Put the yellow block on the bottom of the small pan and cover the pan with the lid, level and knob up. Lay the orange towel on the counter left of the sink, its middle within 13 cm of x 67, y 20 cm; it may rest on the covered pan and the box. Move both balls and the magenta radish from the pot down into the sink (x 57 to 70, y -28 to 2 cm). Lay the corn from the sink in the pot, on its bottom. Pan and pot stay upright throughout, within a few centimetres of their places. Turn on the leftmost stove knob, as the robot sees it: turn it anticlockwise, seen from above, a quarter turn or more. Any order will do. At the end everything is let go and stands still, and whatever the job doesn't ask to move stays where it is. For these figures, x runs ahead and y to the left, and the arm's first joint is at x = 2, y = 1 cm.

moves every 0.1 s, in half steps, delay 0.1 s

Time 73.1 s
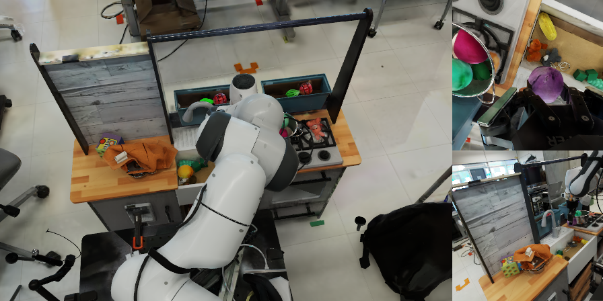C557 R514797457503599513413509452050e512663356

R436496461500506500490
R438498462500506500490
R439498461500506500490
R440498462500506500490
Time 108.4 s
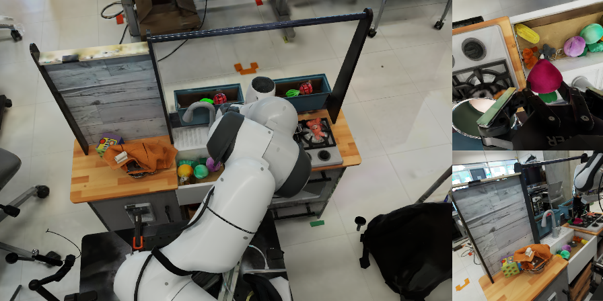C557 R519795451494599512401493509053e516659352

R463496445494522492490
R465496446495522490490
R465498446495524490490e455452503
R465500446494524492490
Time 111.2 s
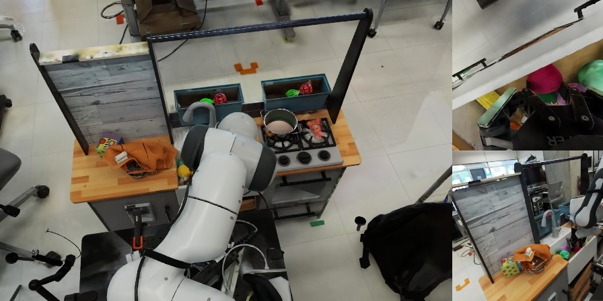C557 R499833435497600504404496528053e503679361

R516498503502506494490
R516498503501506496490
R514498502
R513498500
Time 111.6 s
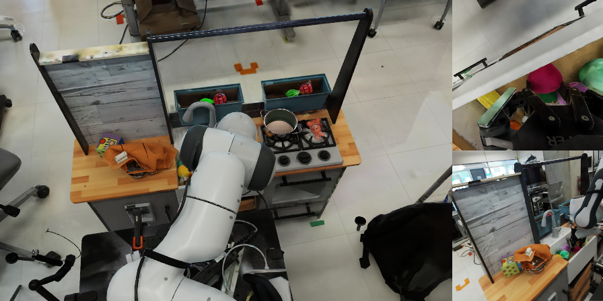C557 R500833435499600504405497531053e502679361

R510498501
R506498500
hold
hold
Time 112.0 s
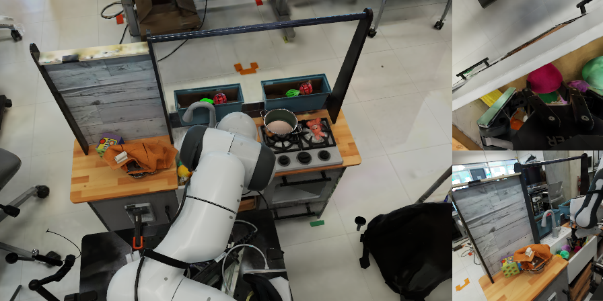C557 R501833435500600504405498531053e502679361

hold
hold
hold
R498498499500498500514
R498498499500498500513
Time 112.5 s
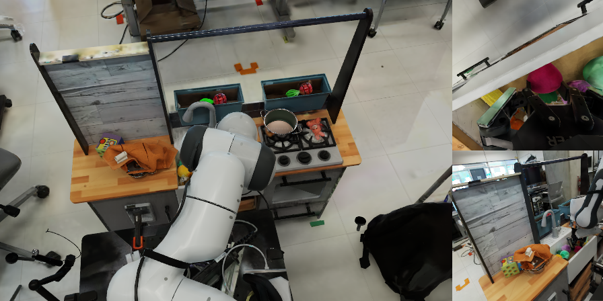C557 R501833435500600504405498531055e503679361

R498498499500500500513
R498498499500500500508
hold
hold
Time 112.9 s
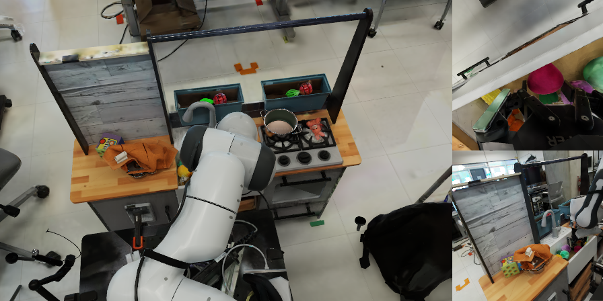C557 R501833435500600505405498531065e502677361

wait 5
R498464499
R498430499
R506400500498494499500
R511380496495490496500
R513400490489476491500
R514428481481464486500
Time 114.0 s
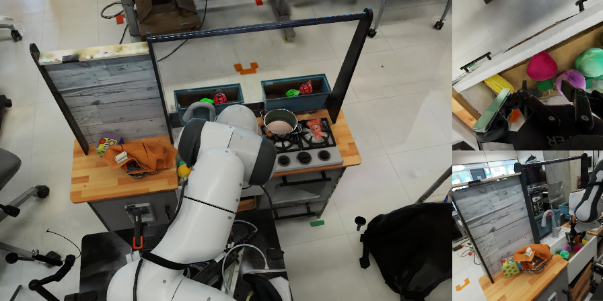C557 R503819438503600505403502525065e502669361

R511454478477456483494
R509470481476452482494
R510476488476450482493
R518478494476448479500
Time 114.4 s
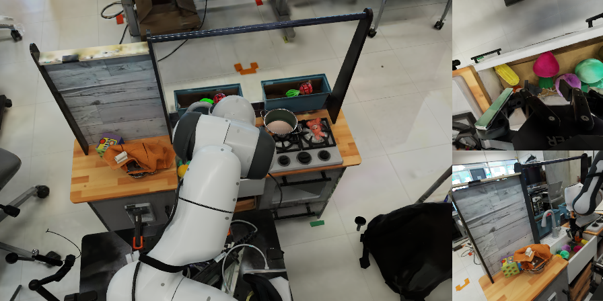C557 R503816435510599498401510506059e500664360

R526476501477448478500
R530476505478448476500
R530476505478448476495
R530478505477448478495
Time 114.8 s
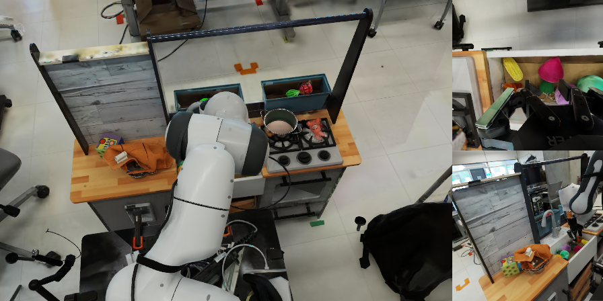C557 R506814435522597493404520480056e496664361

R529480506477448478494
R529482506477450478500
R528484508477450478500
R528488508477450478500
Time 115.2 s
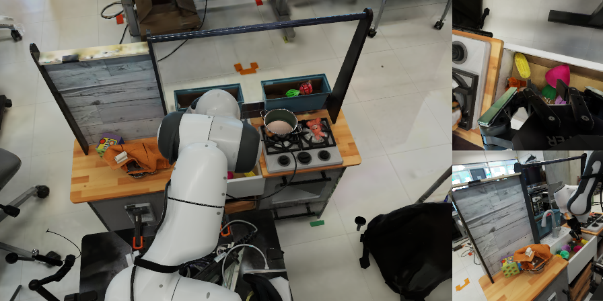C557 R508812435534594491414527456050e492664362

R529494509477450478495
R529498509479452479495
R529510509483466486500
R528518511488480490500
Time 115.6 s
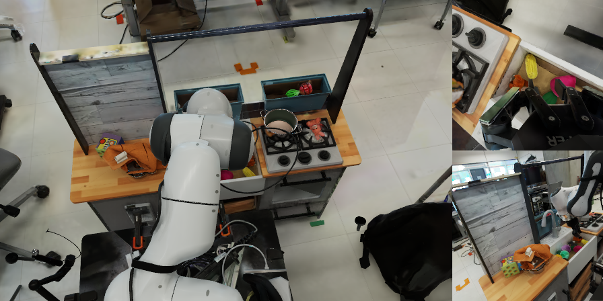C557 R511811435545589492429530436045e489665363

R528522511491490495500
R525522511493494496500
R522522511494494498500
R519522511494496498500
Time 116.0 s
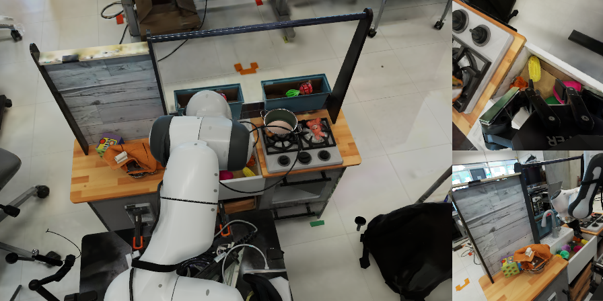C557 R514814436546588492431530434045e488668363

R519522511496496499500
R516516512496496499500
R515512510496496499500
R512508510496496499500
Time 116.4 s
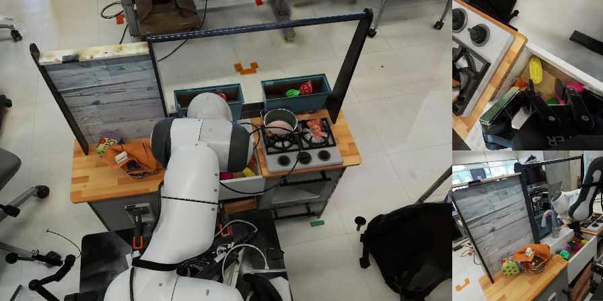C557 R515816436547588492431530434045e488669363

R509506511496496499500
R508506509496496499500
R509504508496496499500
R508504507
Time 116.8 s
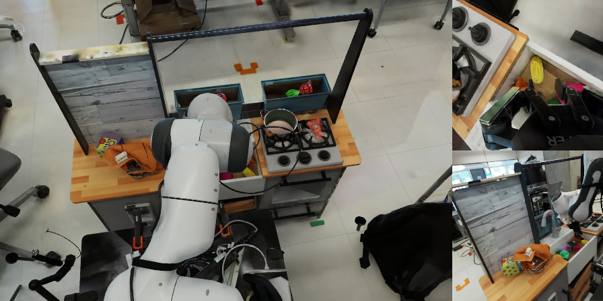C557 R516816437547588492432530433045e488670364

R505504504
hold
hold
R497500497
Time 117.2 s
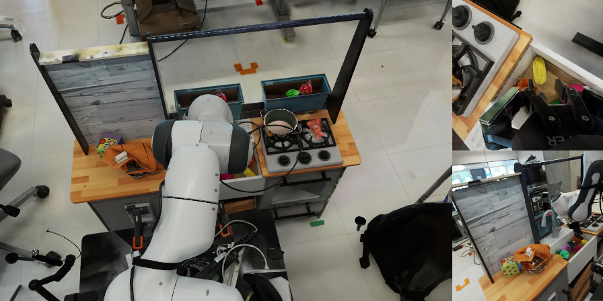C557 R517816437548587491433530432045e489672364

R494500498
R497498497
R497498497
hold
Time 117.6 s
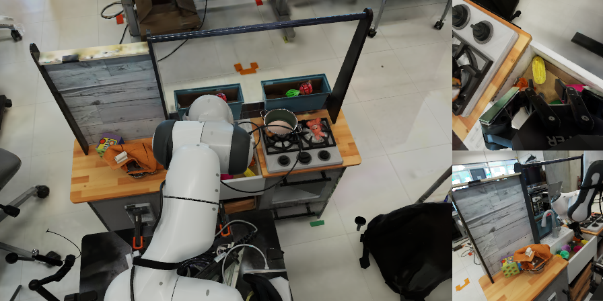C557 R516817437548587491433530432045e489672364

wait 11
R507516501500500503500
R516534503499502504500
R523550504499502507500
R525564508501502508500
R523570510502502507500
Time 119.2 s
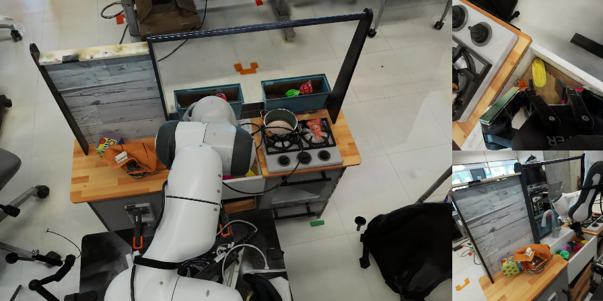C557 R519819436546588489432528432045e491674364

R519570511503502505500
R515568513
R512566513505498504500
R507552517505498504500
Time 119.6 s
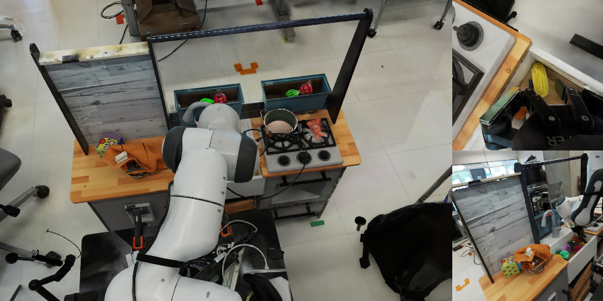C557 R523827434546588488431526433045e493680364

R503538518507498504500
R501528520506498502500
R500522518506498502500
R500520518506498502500
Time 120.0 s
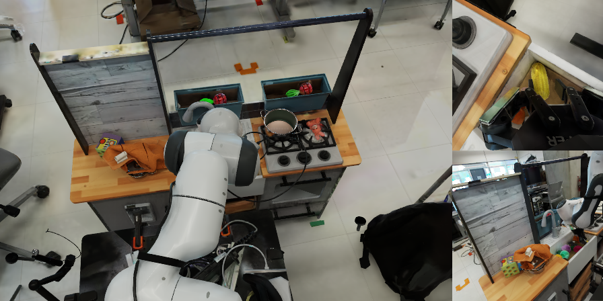C557 R523829434545588488431526433045e493683364

R498520517506498502500
R500518513505498504460
R502514510503498503460
R503508505502500501460
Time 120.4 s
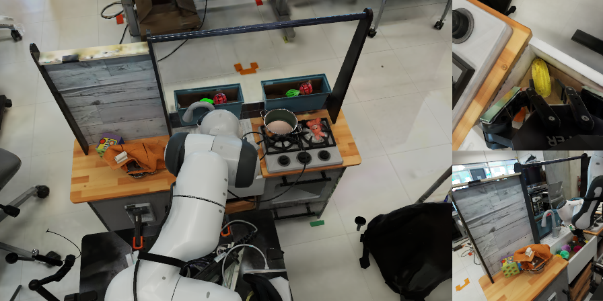C557 R523831436544589490431527433032e494685364

R503502503501500498467
R503500503501500498471
R503500503501500498471
R503500503501500498471
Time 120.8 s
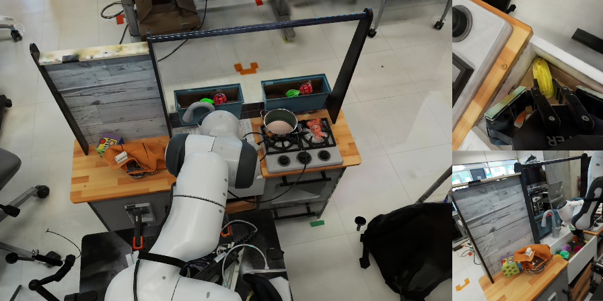C557 R523831436544589490431526433029e493684364

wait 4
R489470501
R474440499
R463396497
R454356495
R464326487501504498490
R474358472498506499490
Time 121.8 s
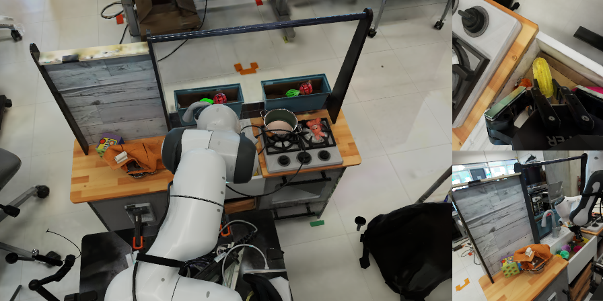C557 R519819442544590494432529432029e492677363

R487356460497510500490
R497354455497512500490
R501340459497512500490
R518338476504518501490
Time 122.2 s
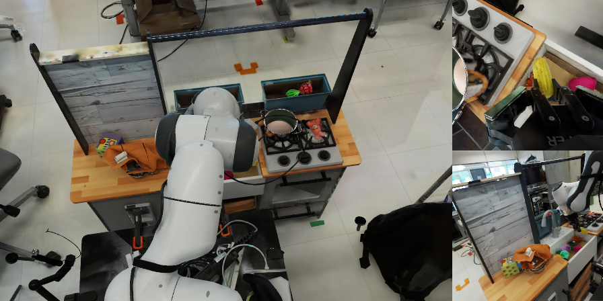C557 R520801444544590496431531435029e492662361

R532342491510522503490
R544372501513526503490
R549404505515526505490
R547430509516526506490
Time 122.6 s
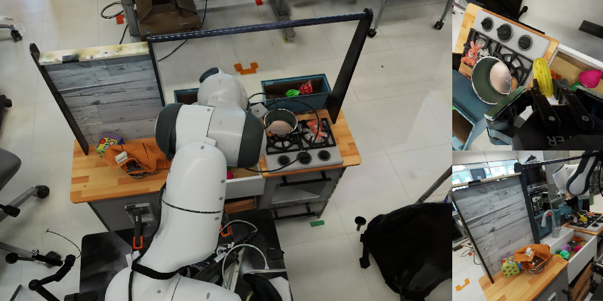C557 R529782450542591500424536445029e495651357

R541450517517526504490
R538460530517524504490
R537468534513520503490
R537476540510516503490
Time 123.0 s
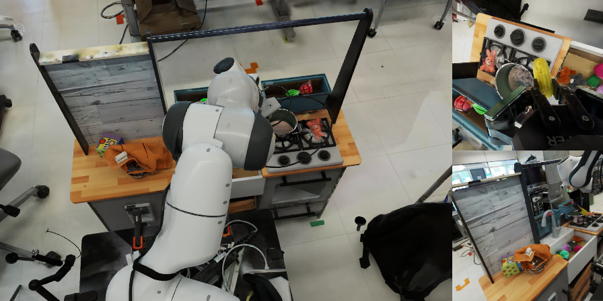C557 R538775456541591505418539457029e499650356

R539488544507512504490
R543498545505510504490
R545504546503508503490
R545506546500508503490
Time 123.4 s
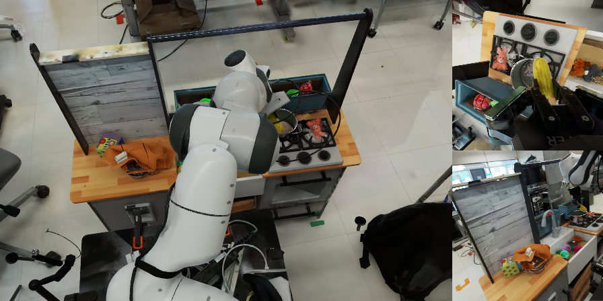C557 R546773464541591508416541463029e502656357

R543514545500508503490
R540520545499506504490
R530538539497506503490
R521556531496504502490
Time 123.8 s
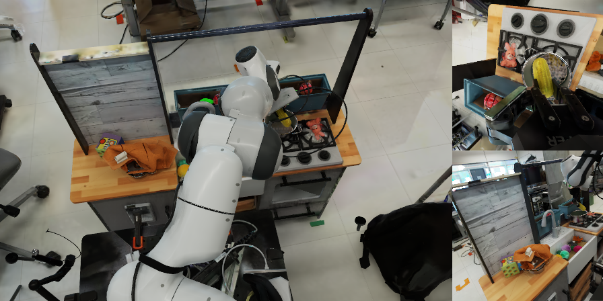C557 R553775470541591509416542466029e504665359

R509568521495504503490
R501568514495502503490
R498552509495502503490
R496540505496502502490
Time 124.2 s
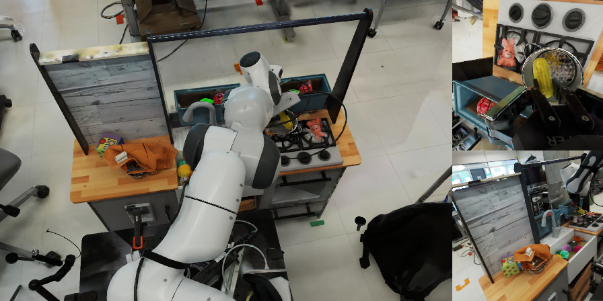C557 R555786473541591509416541466029e505677361

R496530499496504502490
R494522498495504503490
R493514496493504502490
R491512495493502502490
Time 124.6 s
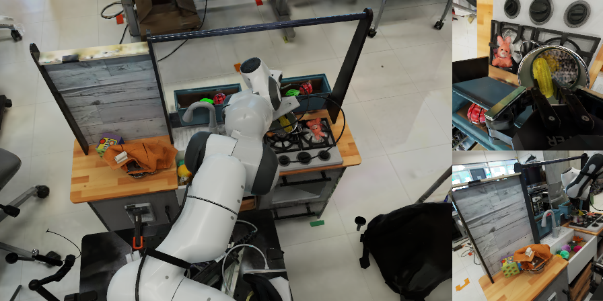C557 R555791474541591510415542466028e505685361

R491510492493502502490
R489512491493502502490
R491514489493504502490
R491516489493504502490
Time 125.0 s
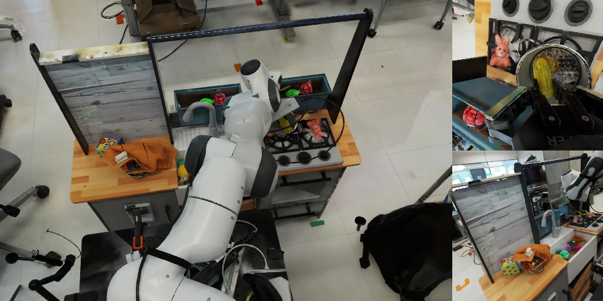C557 R555793474541591510416542466028e504688361

R491510489493504502490
R491504489493504502490
R490504487493502502490
R490504487495502503490
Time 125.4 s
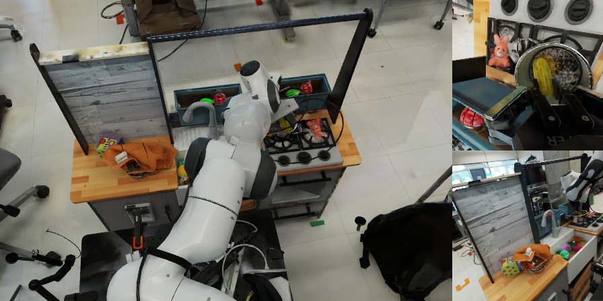C557 R555794474541591510416542466028e504689361

R490504487495502503490
R490504487495502503490
R490504487495502503490
R492504488495502503490
R495504490
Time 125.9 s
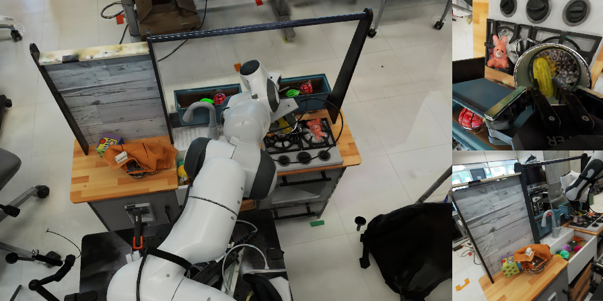C557 R554794474541591508415541466028e504689361

R495504493
R498504496
R498504496
R500504497
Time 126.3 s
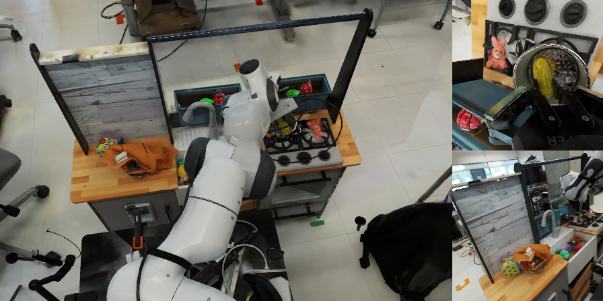C557 R554794473540591507415540466028e504689361

R505502494
R511502491
R513502488
R517502486
R523500483
R524500481
R521500481
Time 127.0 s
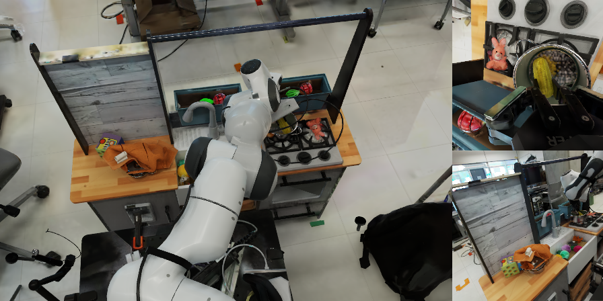C557 R555794472540592507414539466028e505689361

R516500485
R512500489
R509500492
R508500494
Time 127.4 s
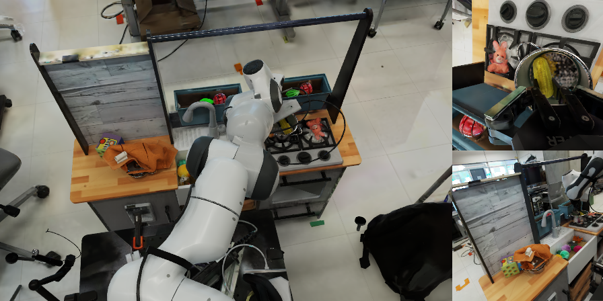C557 R556794471539592506414539466028e505688360

R508500494
R508500494
R508500494
R507500495
R505500497
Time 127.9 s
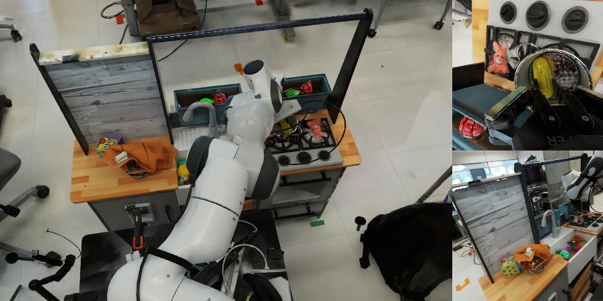C557 R557794471539592506414539466028e505688360

R505500497
R505500497
R506500500
R506500500
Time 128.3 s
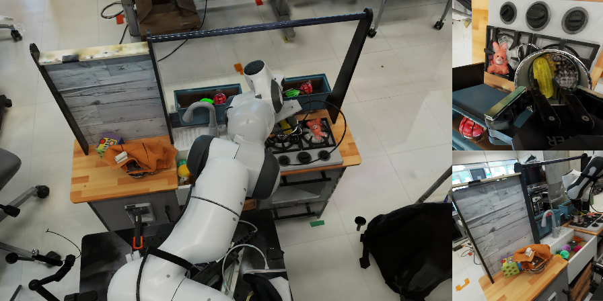C557 R557794471539592506414539466028e506687360

R506500500
R506500500503500497514
R506500500503500497513
R506500500503500497513
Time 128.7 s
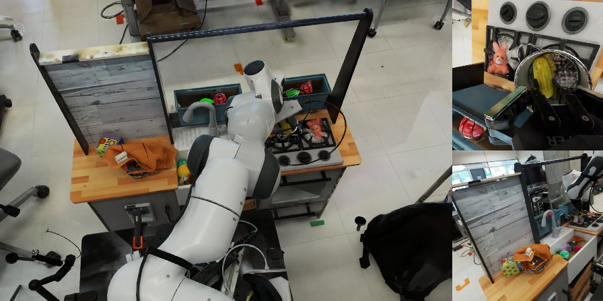C557 R557795470539592505414538466038e506687360

R506496505503500497507
R506484511
R507482514
R504484511
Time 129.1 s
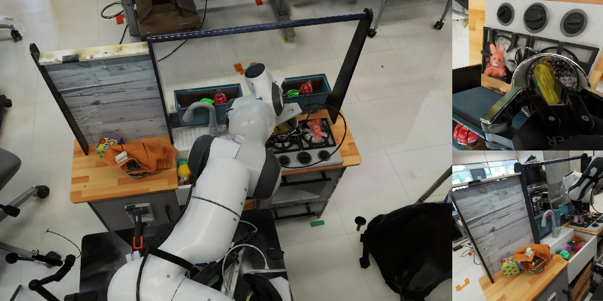C557 R557796470539592506414538466042e506686360

R503488508
R502494504
hold
hold
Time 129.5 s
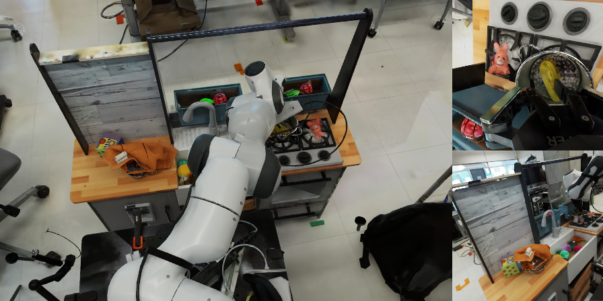C557 R557794471540592507414539466042e506685360

R485472495
R472440486
R470436477502512504500
R473442464503522508500
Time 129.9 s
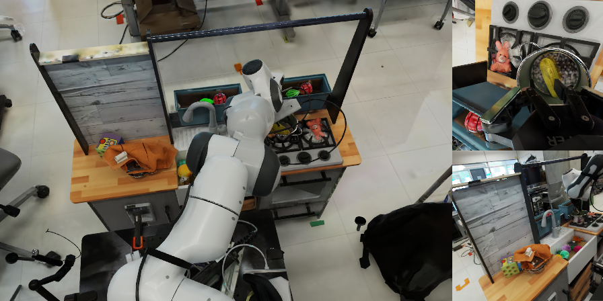C557 R555788471540591508414541470042e505680360

R483462456505534512500
R488482450504544517500
R491498450506548521500
R493504449507552522500
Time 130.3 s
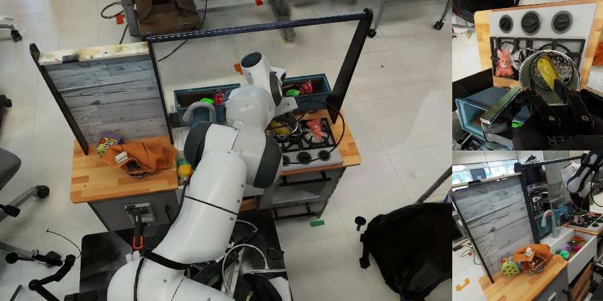C557 R554784468538593505408538487042e506673360

R493506449507552522500
R492504451507552522500
R489502454507552522495
R490500457507552522495
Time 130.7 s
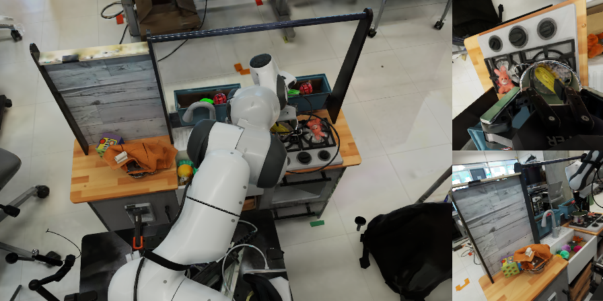C557 R555785463531595502406530514040e508670359

R488500458507552522495
R487500460509552523500
R486500459509552523500
R484500460509552523500
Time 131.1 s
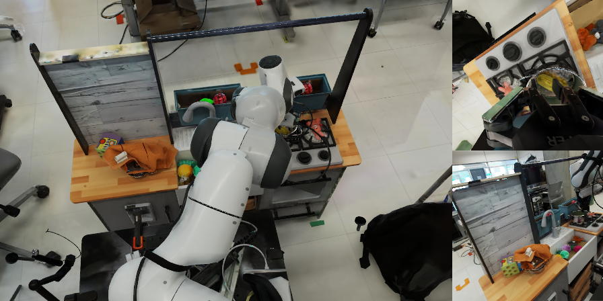C557 R556786457523597499412521544036e510667357

R484498463510552525500
R483498464512552523500
R482498466513550525500
R481498467513550525500
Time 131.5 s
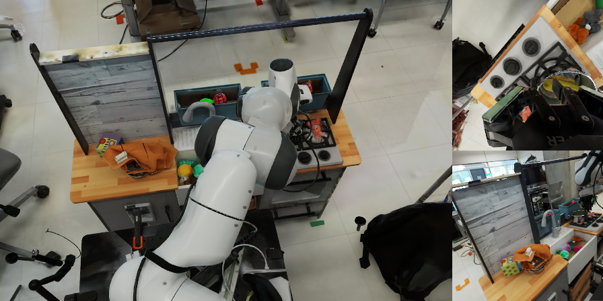C557 R557786453516599499424513564036e513664356

R479498466513550525495
R478498468513552525495
R476498469513552525500
R476500469513552525500
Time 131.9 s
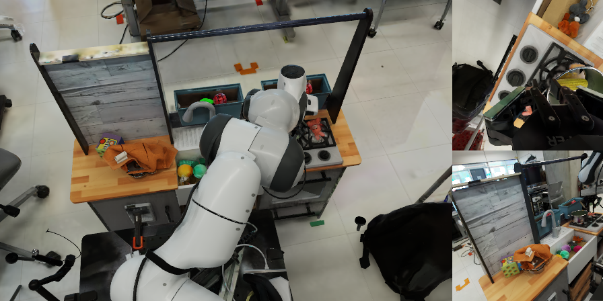C557 R558788448507600503446501584031e516660353

R478504465513544522500
R480510462510536519500
R480522459508524515500
R479528463505514512500
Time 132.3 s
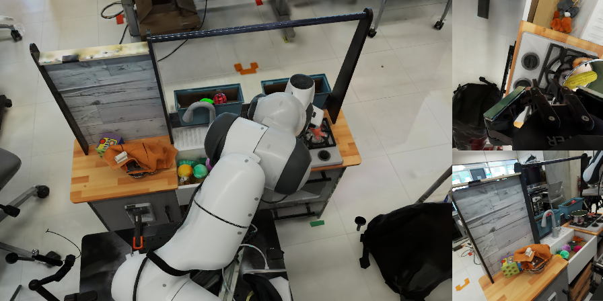C557 R559791443503600506462495592031e518658351

R478530468505506510500
R476518482503502508500
R478516492503502508500
R479516500503500508500
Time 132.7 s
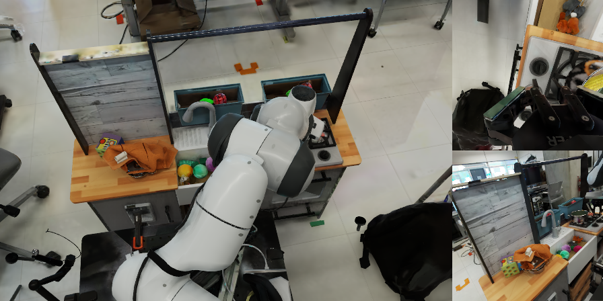C557 R559795439502600506463495593031e519658350

R482518503503500508500
R483522504505500507500
R485524505505500507500
R485528505505500507500
